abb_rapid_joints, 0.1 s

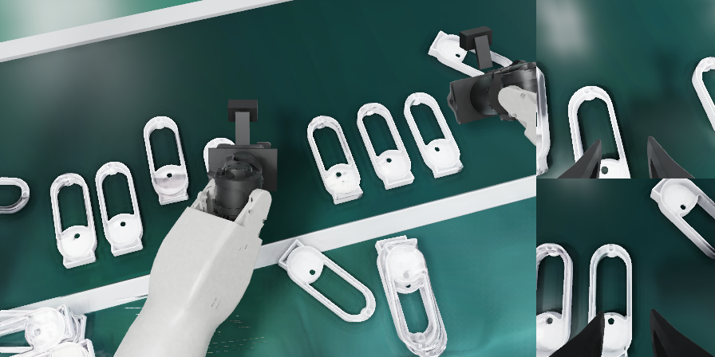R joints -41 -69 62 89 -93 -37 -22, 639 -460 119, 52 0 -85, 1 -100 1, 36. L joints 20 5 -40 -89 46 52 -41, 634 -87 103, 65 -18 -74, -26 -96 1, 35. Camera 166 -3 1008, 42 -11 -90, -25 -97 0
T_ROB_R: MoveAbsJ [-41.0,-69.0,62.1,89.3,-93.5,-36.9,-22.5], vmax, fine, tool0;
T_ROB_R: g_MoveTo 35.6;
T_ROB_L: MoveAbsJ [19.8,4.6,-39.7,-88.8,46.1,52.1,-41.4], vmax, fine, tool0;
T_ROB_L: g_MoveTo 35.1;

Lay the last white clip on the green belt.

T_ROB_R: g_MoveTo 36.0;
T_ROB_L: MoveAbsJ [26.8,24.8,-53.6,-98.5,42.0,42.0,-16.1], vmax, fine, tool0;
T_ROB_L: g_MoveTo 35.8;
